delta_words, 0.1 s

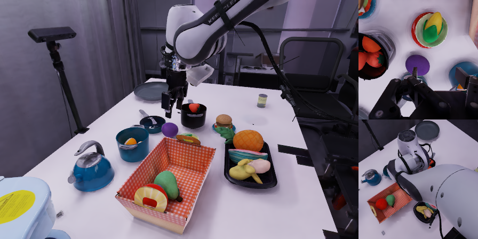R -21 357 675, -9 100 3, -48 -1 -88, 73. Camera 494, 0 50 87, 100 1 0

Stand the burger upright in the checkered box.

R right 84 up 8 away 29 tipnear 2 cw 6 tipright 2 open 4
